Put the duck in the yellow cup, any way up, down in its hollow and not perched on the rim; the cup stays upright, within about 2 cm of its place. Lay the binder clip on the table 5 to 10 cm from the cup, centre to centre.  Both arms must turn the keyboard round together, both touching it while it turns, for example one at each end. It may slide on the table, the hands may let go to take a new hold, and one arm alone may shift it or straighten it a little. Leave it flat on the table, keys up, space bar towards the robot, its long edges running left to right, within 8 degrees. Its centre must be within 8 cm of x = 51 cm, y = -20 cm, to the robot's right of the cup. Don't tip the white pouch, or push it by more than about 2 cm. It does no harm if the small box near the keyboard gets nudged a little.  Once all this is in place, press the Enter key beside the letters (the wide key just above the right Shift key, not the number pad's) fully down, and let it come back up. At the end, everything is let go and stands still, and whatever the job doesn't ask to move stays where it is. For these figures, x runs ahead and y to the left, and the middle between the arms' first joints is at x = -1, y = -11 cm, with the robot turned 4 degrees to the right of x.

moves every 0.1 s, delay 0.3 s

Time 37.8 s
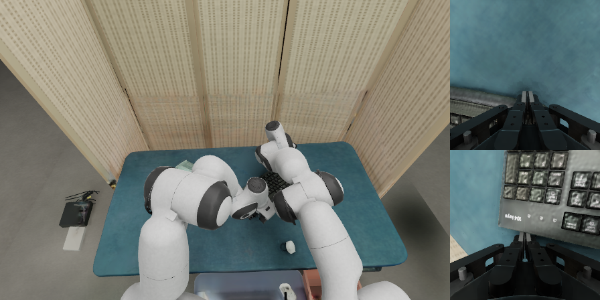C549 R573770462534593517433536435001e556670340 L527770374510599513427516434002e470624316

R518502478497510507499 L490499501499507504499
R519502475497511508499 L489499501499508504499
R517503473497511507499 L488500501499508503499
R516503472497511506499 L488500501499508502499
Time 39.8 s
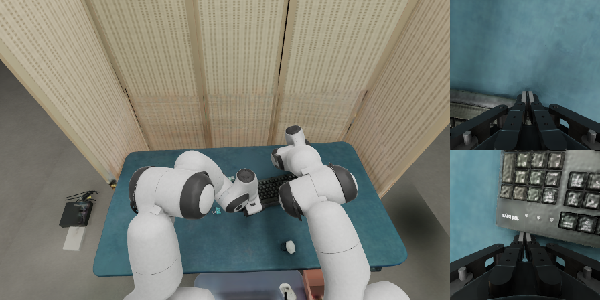C549 R595770440533594502411532467001e558655335 L517771379509599506406511469002e459625320

R504502468499510504499 L491500499501508502499
R502502471499509504499 L492500498501507502499
R500500475500507504499 L494499498501506502499
R498498479500505503499 L495498498501505502499
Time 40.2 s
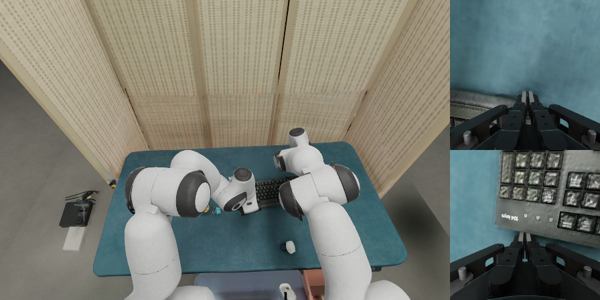C549 R599770434533594499408532476001e558651334 L515770380510599505403511477002e457625320

R496498483500504503499 L496498498501503502499
R495498487500503503499 L497498498
R494499490500502503499 L498499498
R494499491500502503499 L498499498
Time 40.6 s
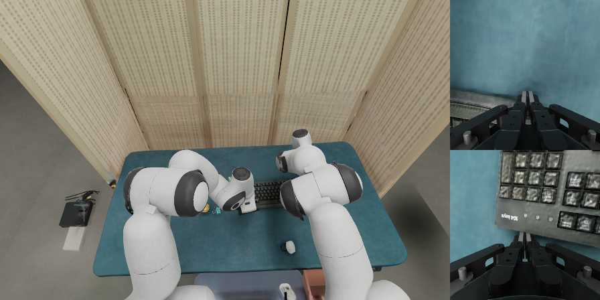C549 R600769430532595497407531480001e558649333 L514770380510599505402511482002e456625320

R494499491500502503499 L498499498
R494499491500502503499 L498499498
R494500492 L498499498
R495500494 L498498498
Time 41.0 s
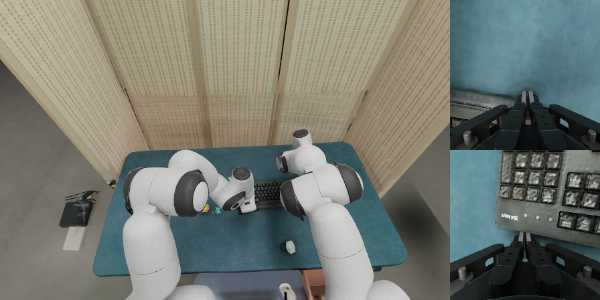C549 R601769429532595497407531481001e558648332 L514770380509599505402510483002e455625320

R496501496 L499498498
R498501498 L499498498
L499498498
L499498498
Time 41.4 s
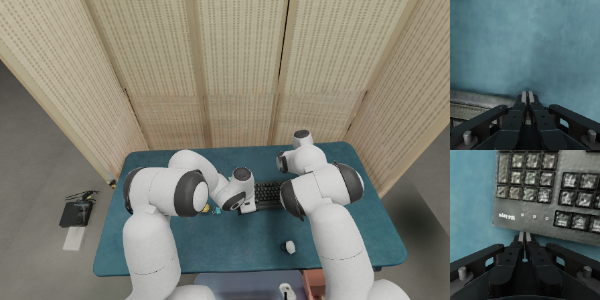C549 R600769428530595496406529483001e557647332 L514770380509599505402510484002e455625320

L499498498
L499498498
L499498498
hold
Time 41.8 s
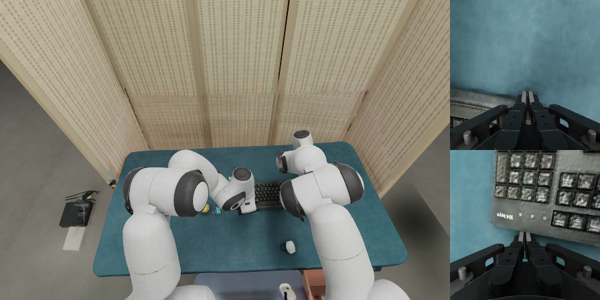C549 R599769427529596496406528483001e557647331 L514770380509599505402509483002e455625320

hold
hold
hold
hold
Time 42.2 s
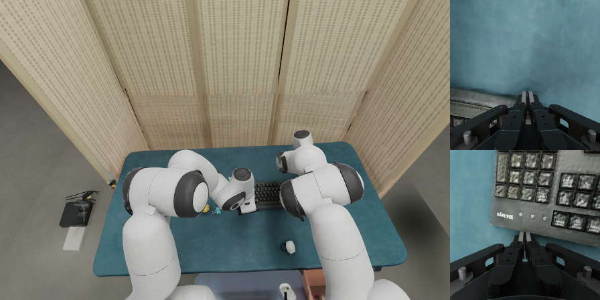C549 R599769427529596496406528483001e557647331 L513770380508599506402509483002e456625320

hold
L501501501
R501490501 L501489499
R501480501 L501477497
R511467490501500505499 L497453492
R521455479502500509499 L491433487
R535460463503501515499 L469427487500502501540
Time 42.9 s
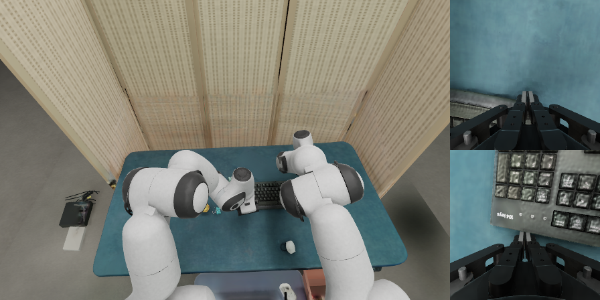C549 R599769427529596496406528482001e557647331 L513770379508600506402509483002e456624319

R546470450503501519499 L449430487500503502540
R545486448504501520499 L437447489501503504540
R539499453505501518499 L434463490501503504540
R526507467505500513499 L448477490501503504540
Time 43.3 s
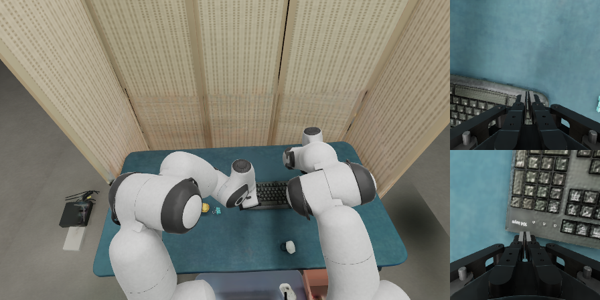C549 R605761422521598496404520483001e562639328 L514752378512599505403513481008e454615306

R515510479505500509499 L463485491500503503540
R504509492504499505499 L481491493499503502540
R499508501504499502499 L492495494499503501539
R498506506504499500499 L499498496499503500530
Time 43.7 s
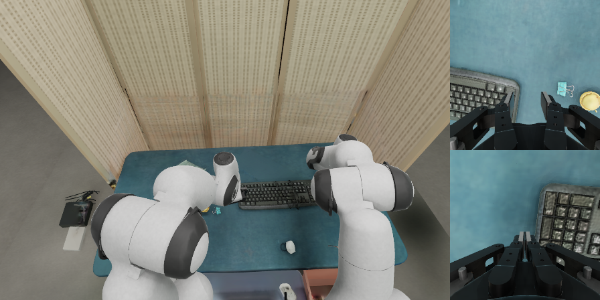C549 R619762407503600496401503485001e575631323 L497740376510599507402511481042e459607287

R499506508503499499499 L501500497498503499522
R502507507503500499499 L501500497498503499513
R505509507 L501500498498503499505
R507509507
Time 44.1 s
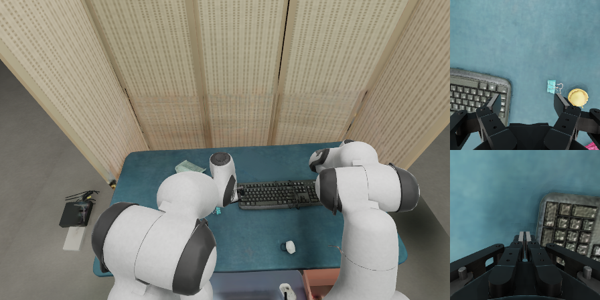C549 R619765404499600497401499485001e578631323 L493739375507599507402509481076e462606282

R508509508
R503507508 L501499501
R498505509 L502498501
R494503509503499499499 L502498502
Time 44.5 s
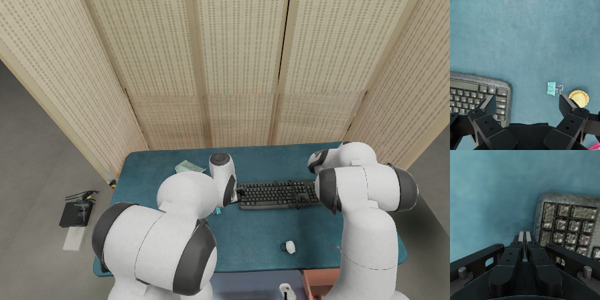C549 R618768404499600498401499485001e578631324 L493739374508599506402509483085e462606282

R492501509503500499499 L502498502
R492501508 L501499501
R491500508
R491500508
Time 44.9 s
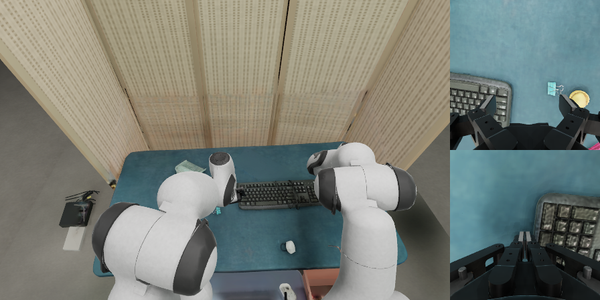C549 R617769404499600498401499485001e578632324 L494739374508599505402509484085e462606281

R490500508
R490500508
R489500508
R488500508
R487500508
R486500508
R486500508
R483500508
R483500507
R482500506
R479500506
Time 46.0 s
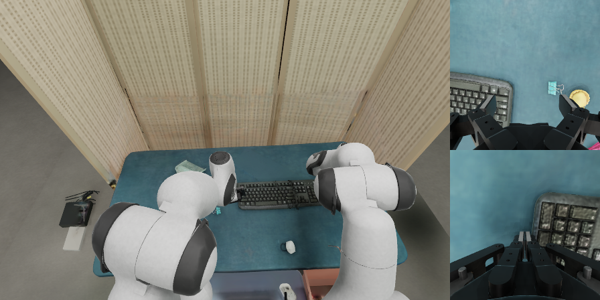C549 R616769404499600498401499484001e577632324 L494739374508599506402509484085e462606281

R477500505
R475500505
R475500505
R474500504
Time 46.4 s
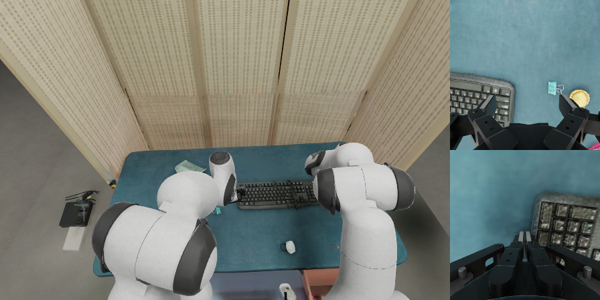C549 R615769405499600499401499484001e577632324 L494739374508599506402509484085e462606281

R475500503
R475500503
R475500503
R475500503
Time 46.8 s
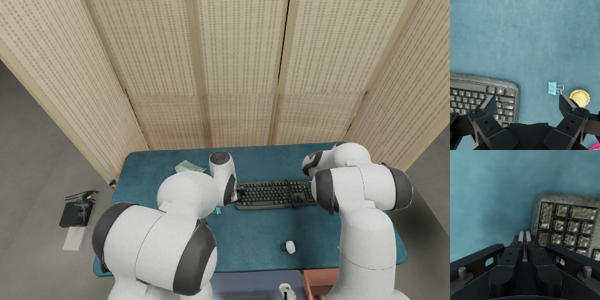C549 R611769405500600499401500483001e575632324 L494739374508599506402509484085e462606281

R475500502
R474500502
R474500502
R474500502
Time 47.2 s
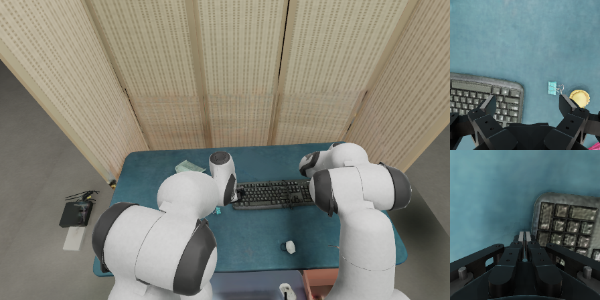C549 R608769405500600499401500483001e574631323 L494739374508599506402509484085e462606281

R475500502
R476500502
R479500502
R481500502
